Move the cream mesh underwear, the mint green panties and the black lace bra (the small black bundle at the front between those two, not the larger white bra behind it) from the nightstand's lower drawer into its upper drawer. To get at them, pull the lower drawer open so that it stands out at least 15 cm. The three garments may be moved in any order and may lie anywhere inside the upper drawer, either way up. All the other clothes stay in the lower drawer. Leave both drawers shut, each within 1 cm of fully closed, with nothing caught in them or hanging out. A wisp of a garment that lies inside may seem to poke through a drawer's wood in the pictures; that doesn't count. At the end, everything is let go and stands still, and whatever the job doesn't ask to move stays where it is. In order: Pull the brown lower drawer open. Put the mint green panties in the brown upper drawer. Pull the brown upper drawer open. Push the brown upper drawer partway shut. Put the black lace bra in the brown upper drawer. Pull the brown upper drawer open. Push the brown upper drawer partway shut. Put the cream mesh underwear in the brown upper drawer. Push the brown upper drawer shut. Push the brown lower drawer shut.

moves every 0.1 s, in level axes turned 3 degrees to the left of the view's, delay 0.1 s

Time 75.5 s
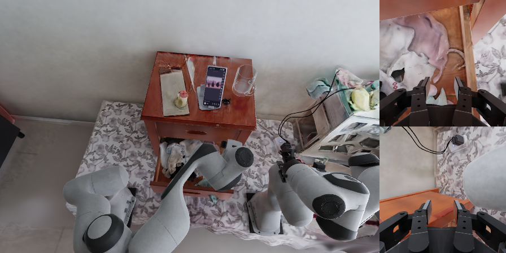C541 R605569376510574566489567426035e695578352 L551612386493597525596514475041e454546306

L481453473494500502521
L474453461491500502518
L471463457490499502525
L471474460490499502515
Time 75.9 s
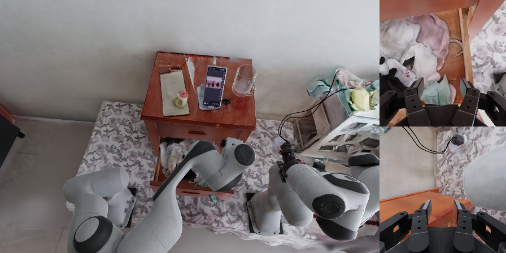C541 R605569376510574566489567426035e695578352 L548598379494598521596511474062e448544305

L474485468491498503507
L478494480493498503500
L480499485494498503507
L482500487495498503507
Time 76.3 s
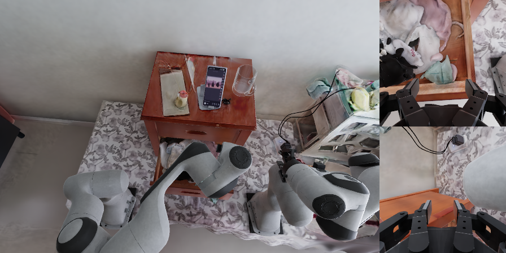C541 R605569376510574566489567426035e695578352 L543592369495599514596508474075e440540304

L483500487495498502500
L485500487495498502500
L486500488495498502500
L488501489495498502500
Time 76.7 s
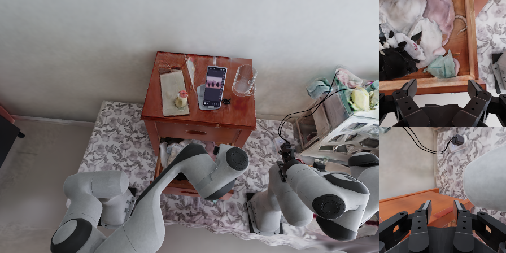C541 R605569376510574566489567426035e695578352 L540591366495599512596508474080e437540303

L489501490495498502500
L489501491495498501500
L489501491495498501500
L490501493495498502500
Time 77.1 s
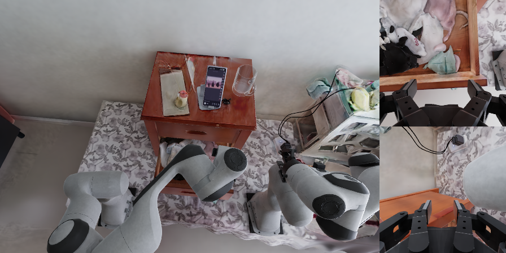C541 R605569376510574566489567426035e695578352 L538591364495599510597507475080e436539303

L492502494496499502500
L493502496497499502500
L494502496497499502500
L493502497497499502500
L493502497497499502500
